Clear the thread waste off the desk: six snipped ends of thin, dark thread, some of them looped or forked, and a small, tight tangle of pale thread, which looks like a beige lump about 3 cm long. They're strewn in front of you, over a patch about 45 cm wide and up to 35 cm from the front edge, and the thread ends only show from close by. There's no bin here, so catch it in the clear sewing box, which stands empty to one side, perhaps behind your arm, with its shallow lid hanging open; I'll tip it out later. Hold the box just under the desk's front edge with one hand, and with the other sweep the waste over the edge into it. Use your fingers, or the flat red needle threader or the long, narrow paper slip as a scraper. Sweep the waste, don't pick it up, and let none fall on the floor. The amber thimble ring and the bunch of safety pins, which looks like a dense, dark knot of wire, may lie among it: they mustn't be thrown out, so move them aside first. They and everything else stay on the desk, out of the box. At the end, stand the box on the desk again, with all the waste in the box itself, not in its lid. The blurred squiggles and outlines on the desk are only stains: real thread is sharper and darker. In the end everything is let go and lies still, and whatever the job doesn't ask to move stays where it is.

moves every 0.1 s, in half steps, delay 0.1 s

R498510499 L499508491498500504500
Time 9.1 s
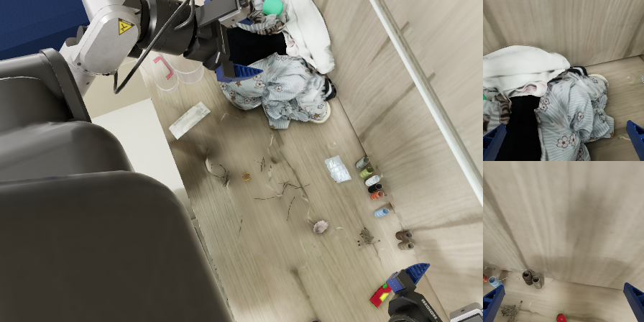C577 R586668233567561543555499416102e496659169 L507671347578561514518500402102e410658298

R497520497499498502500 L499518482499500508500
R493544491498494504489e494486454 L499538458497500518490e479488513
R492556488497494503489e490482443 L498554440494498528490e478486521
R487576479493492506484 L495572421493502536484
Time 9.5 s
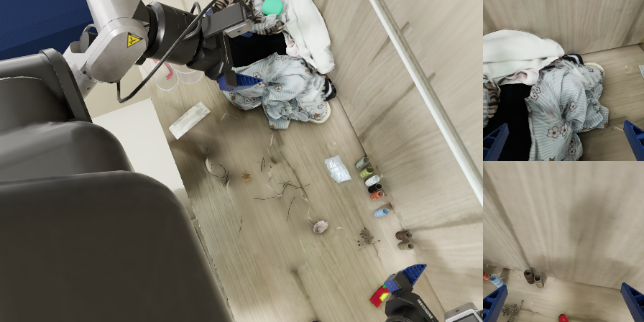C577 R585674233565561545558499418092e494657164 L507678340569571514520499402093e410657300

R486582483495490507489 L497580411492502538489
R485596478494492508483 L501578407492502538484e513484575
R485602480494490508487 L502578405490502539489e513442667
R484604478494490508481 L493586410494506543485
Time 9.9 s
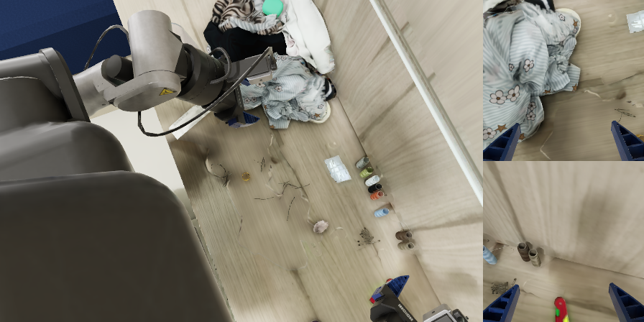C577 R583689231560564548563500422074e490655158 L506693324550586509523497403075e414655310

R484602476493490506487 L492586414496506544490
R484596478495490507484 L491584415496506544484e657436616
R485590480495490507489 L493582421495506541489
R488576482495492507487 L497570431496504535487
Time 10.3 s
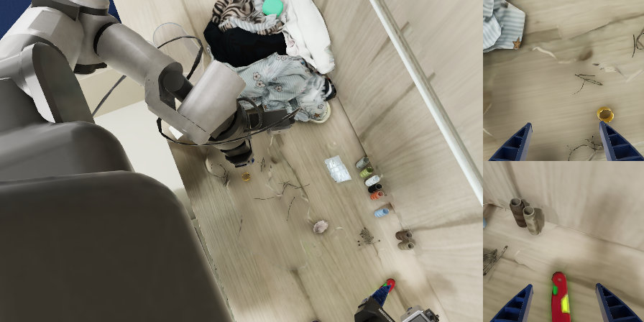C577 R580710227553568551570500428049e489653154 L503713303516599502524498403052e438642338

R489566484496494505491 L501560437496502529492
R496544489497496503492 L502540455498502521493
R494534493 L501524472499500513500
R499514497 L500512489
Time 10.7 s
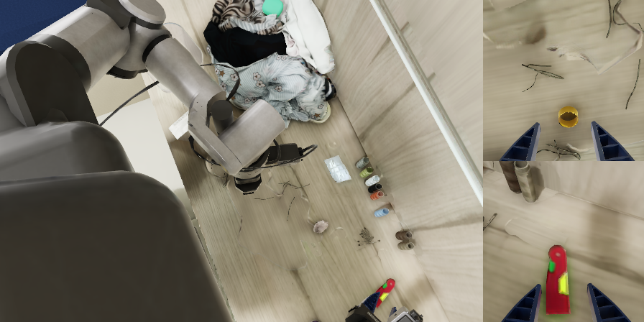C577 R579720225549570551572500430039e491653153 L503722294502600500523499403043e454643337

R498506499 L500504496
hold
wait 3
R493508501 L499506502500502500494
R484516502 L498512504500504500494
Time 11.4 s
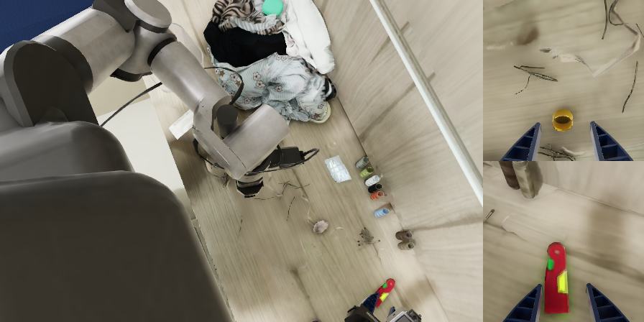C577 R579721225549570551572500430038e491653154 L503723293500600500523500403040e456643336

R485522500 L498514504
R492522499 L498514504
R498516499 L499510502
R500508500 L498508499e507492505
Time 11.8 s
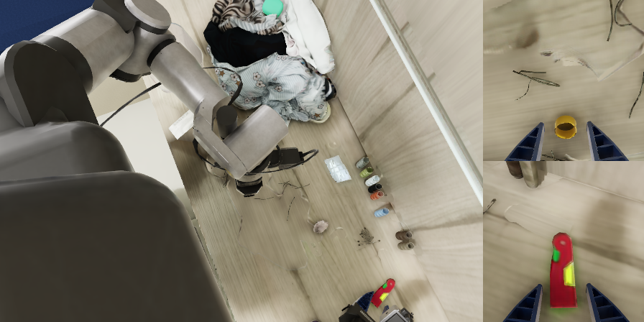C577 R577725225549571551572500430038e489653154 L503725294500600500522500402036e456643336

R499506502 L499506497e508492506
R500506500 L500504504
L501504503
hold
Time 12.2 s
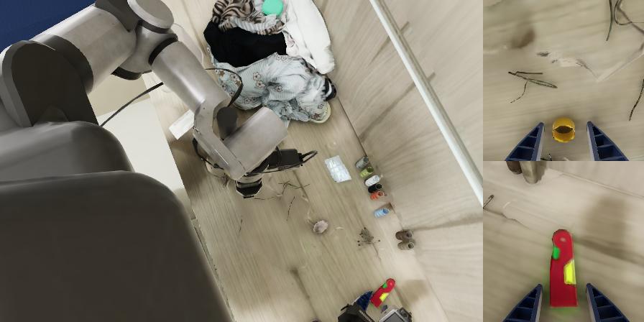C577 R577726225549571551572500430038e490653155 L503727293500600500522500402036e457642336

hold
hold
hold
R500502500
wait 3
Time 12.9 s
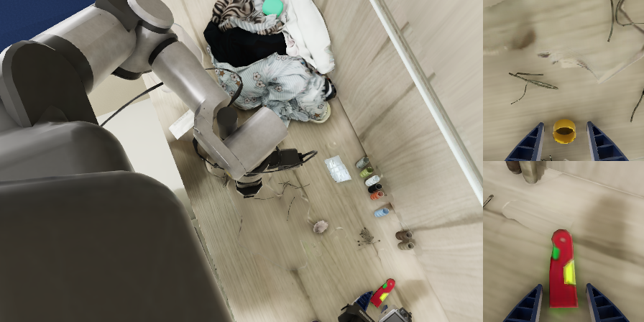C577 R577726225549570551572500430038e490653155 L503727293500600500522500402036e457642336

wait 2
R500500500500498500492 L500500500500500500492
R500498500500498500492 L500500500500500500492
R501498498500500500466 L500500500500500500467
R500498500500500500469 L500500500500500500471
R500498500500500500478 L500500500500500500483
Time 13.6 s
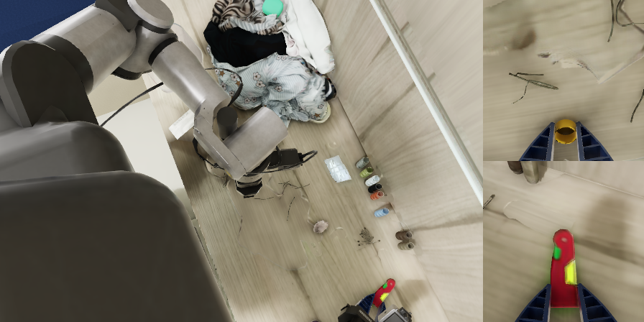C577 R576726225549570552572500431022e490653154 L503727293500600500522500402018e457642336

R500498500500500500478 L500500500500500500483
R500500500500500500478 L500500500500500500483
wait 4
R500486500 L500488500
R500472500 L500476500
R498466506 L499464506
R494470513500496500490 L497460512
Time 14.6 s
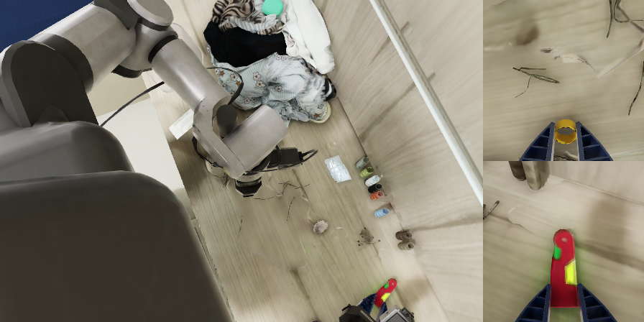C577 R576722225549571551572500431022e490653154 L502723294500600500522500402018e456640338

R477482544500486500490 L488472534500506500490
R465492570500478500490 L480486550500512500490
R448496600500470500490 L464496578500514500490
R442496614500464500490 L456498592500518500490e444430554
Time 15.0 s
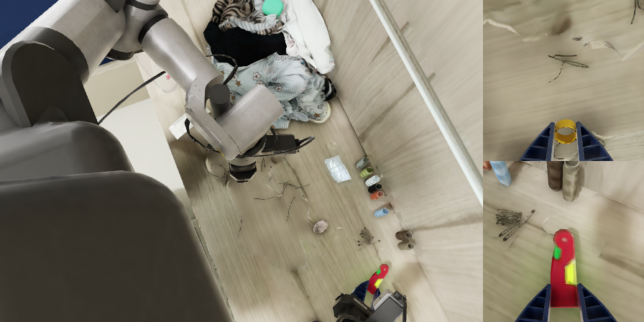C577 R571720235542571556580500439022e491653155 L499719302500600500515500401018e452635343

R438494624501462498490 L454498596502516501490e449426548
R439494622500464500490 L461498586500514500490
R438496619500464500490 L469506561499510502490
R440494618500464500490 L479514543502506501490
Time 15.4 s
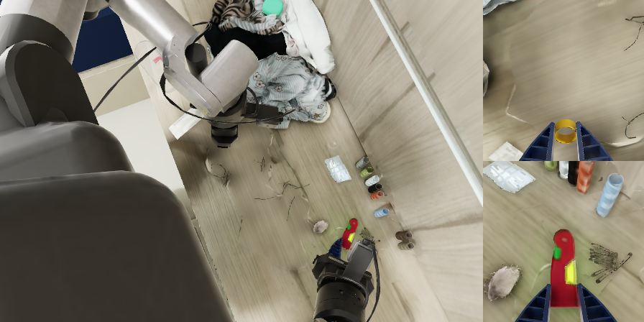C577 R557720261525572565594500465022e499656165 L490720322500600500502500400018e441623351

R449496598500470500490 L490528518
R461496581503476499490 L493538506
R475510548500486500490 L497530497
R488518528500492500490 L499518497
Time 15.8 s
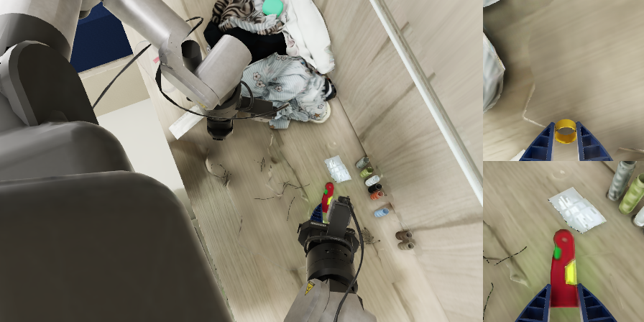C577 R549720276514571569598500480022e504658173 L489725324500600500501500400018e439623351

R495524511 L502508496499498502517
R498528504 L500502496499500502517
R497520501 L502500496498500499513
R497512503
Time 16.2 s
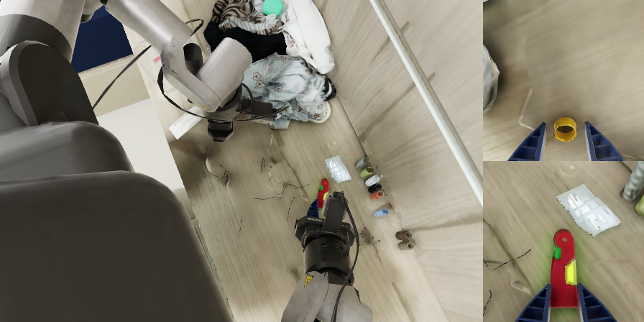C577 R548725278512571569598500482022e505658176 L489727324500600500501500400033e440624351

R498506506 L498486499
R498506504e514496497 L500474500
R498502504e515494496 L496448509
L491426516
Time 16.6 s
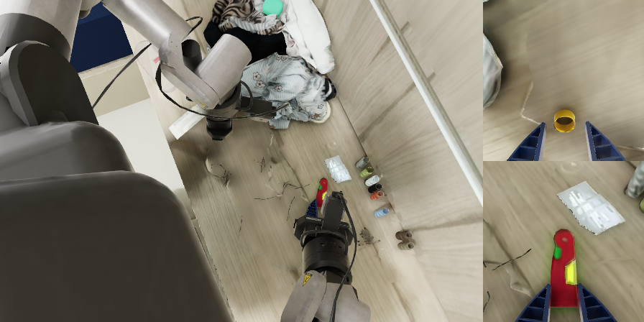C577 R548726279512571569598500482022e506658176 L489723324500600499501499400033e439620352

L481412533
L472406545
L461426560502488501500
L456448566502476501500
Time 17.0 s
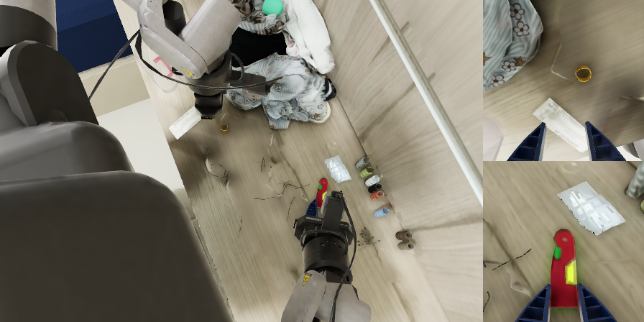C577 R548726279512571569599500483022e507658175 L482704333500600499505499400033e431602355

L442476579499462502500
L432494593498454504500
L423502604499450506500
L423504602499448506500
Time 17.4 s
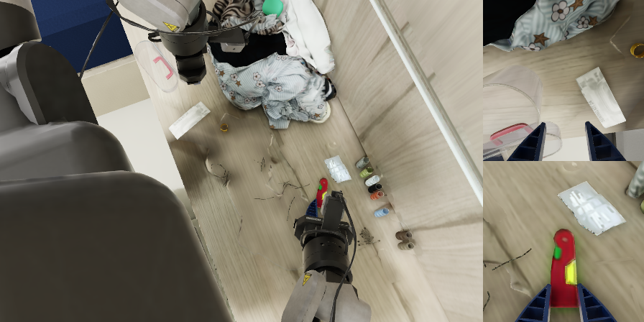C577 R548726279512571569599500483022e507658175 L472701348499600498531498405033e424588354

L421506603499448506500
L421506601500448504500
L430504592500454504500
Re511496496 L439502580500460504500
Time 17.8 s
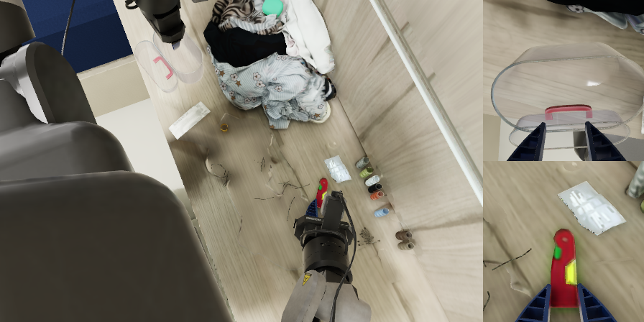C577 R548726279512571569599500483022e507657175 L455702371496600495566499425033e421582353

Re511496496 L459502554499472502500
L473504532499482502500
L488504512499492502500
L497502503
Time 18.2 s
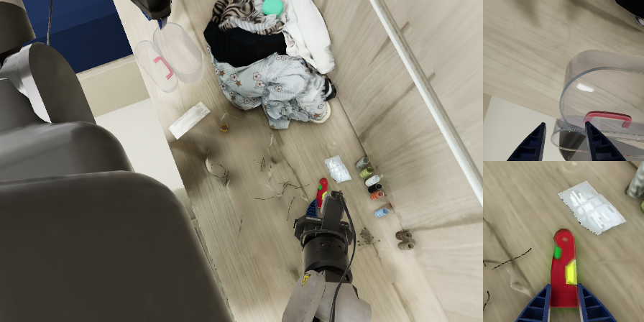C577 R548726279512571569599500483022e508657175 L449702380495600495576500435033e420583353

hold
hold
hold
L502514501
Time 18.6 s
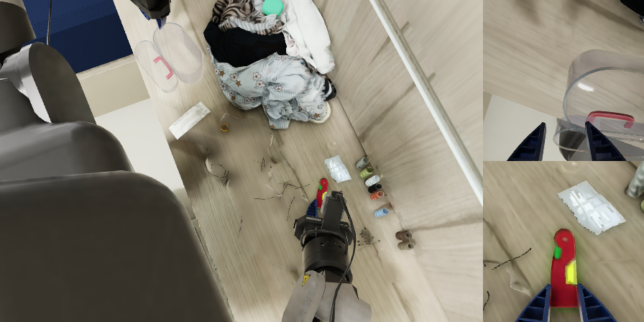C577 R548726279512571569599500483022e508657175 L449702380495600494576500435033e420584353

L503526503500498500500
L504546502500498500490
L502560501500498500490
L501552498498498499491
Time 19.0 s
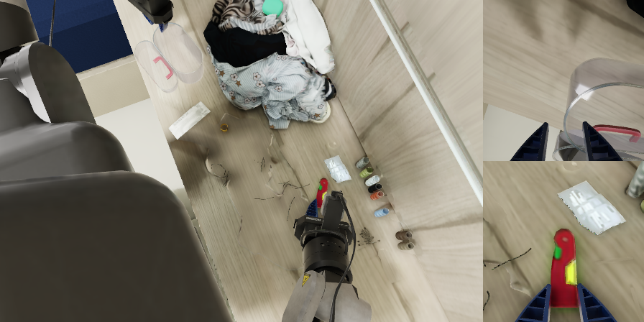C577 R548726279512571569599500483022e508657175 L449709380495600495577500436027e421589354

L502536501
L501518503501500498478
L503506499501502498479
L498500499500500500493
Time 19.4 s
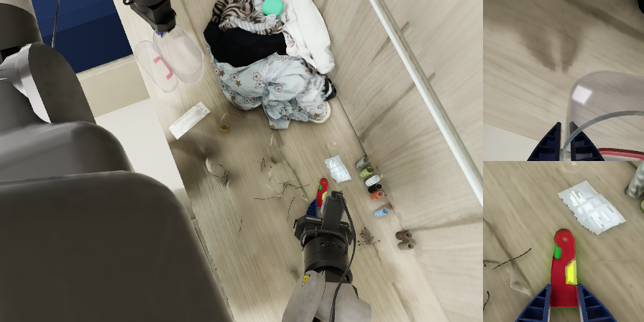C577 R548726279512571569599500483022e508657175 L450715380496600494577499436004e422595354

hold
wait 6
L500490500
L500478500
L502472501
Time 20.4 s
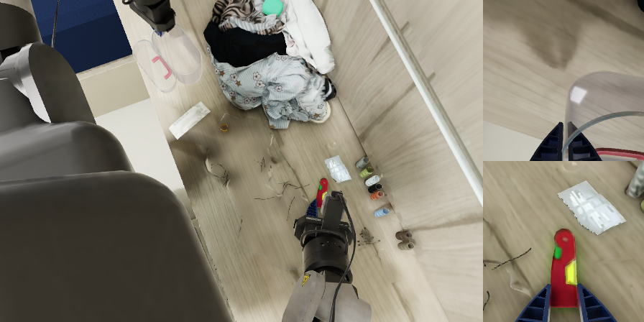C577 R548726279512571569599500483022e508657175 L449714380496600494577499436003e421594354

L502472501
L506482502
L506494502
L506498501
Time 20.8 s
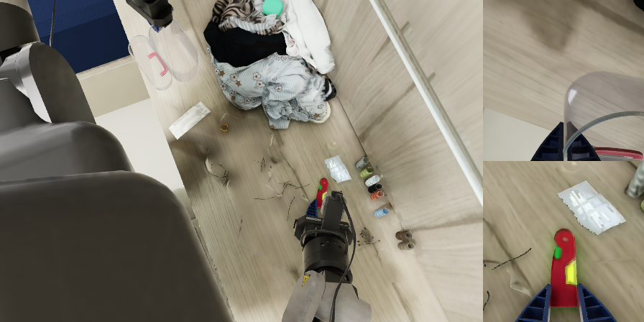C577 R548726279512571569599500483022e508657175 L448710380495600494577500436002e421591354

L506498501
L506498501
L508498501
L506498502
L504498502
hold
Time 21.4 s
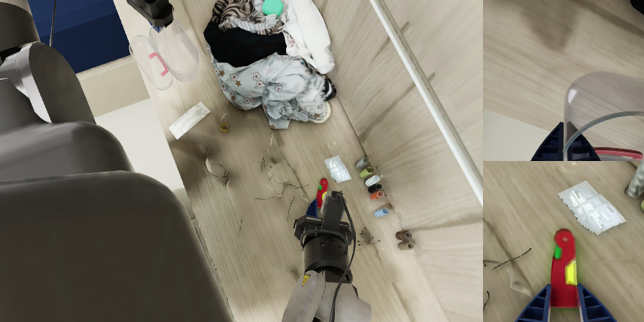C577 R548726279512571569599500483022e508657175 L449710380496600494577499436002e421591354

hold
R488500503 L490500493500502500498
R475500509 L478500486500506500498
R455502518 L443502466497512501498
R445502522 L418502452496516500498
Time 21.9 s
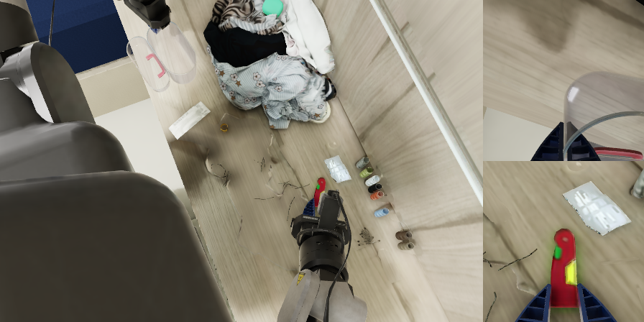C577 R545726280513571569598499482022e506658175 L446710378497600494575499433002e420588353

R438502523 L394502437496518500498
R438502521 L386502431496518500498
R438502523 L393504434495516502498
R438502523e484504506 L414506441495514502498
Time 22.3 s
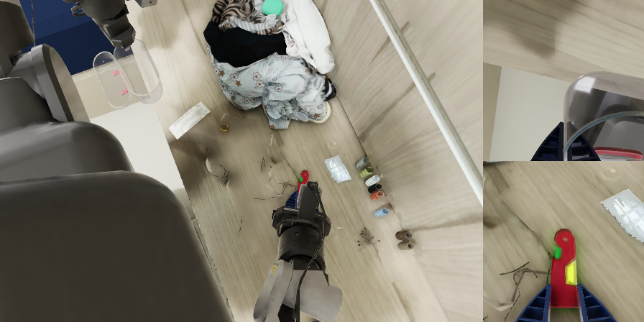C577 R535726284513571569598499483022e499660177 L428710366498600492564495423002e418579351

R439502526500494504490e499502506 L456516442497508501498
R500500500500500500490 L500500500500500500498
R500500500 L500500500500500500498
R515500496 L495502502
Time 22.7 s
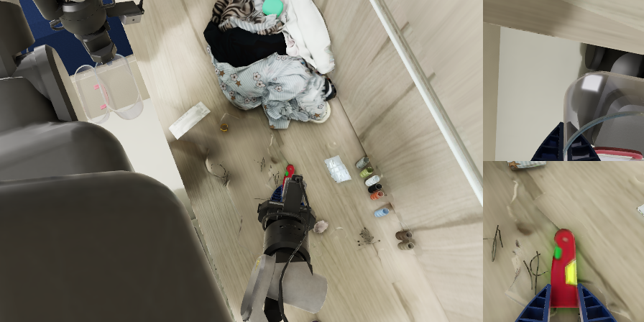C577 R529726287511571569599501483022e498660178 L421711360497600491561495421002e417577350

R497500503 L488504482
hold
hold
hold
